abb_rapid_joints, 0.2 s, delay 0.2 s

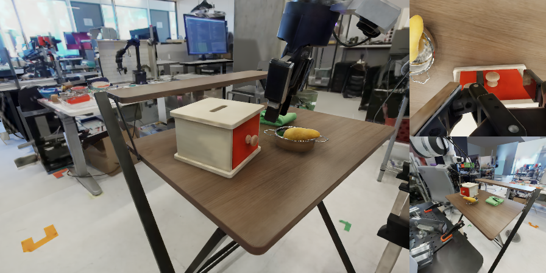R joints 27 20 -6 -132 -1 164 12, 545 203 122, 21 5 -98, -18 98 2, 50. Camera 354 550 235, 69 -62 -38, -68 -73 -3
MoveAbsJ [26.6,19.6,-6.0,-132.2,-1.3,164.4,12.0], vmax, fine, tool0;
g_MoveTo 50.1;

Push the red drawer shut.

MoveAbsJ [29.0,16.7,-8.4,-135.6,-3.5,164.1,14.4], vmax, fine, tool0;
g_MoveTo 88.6;
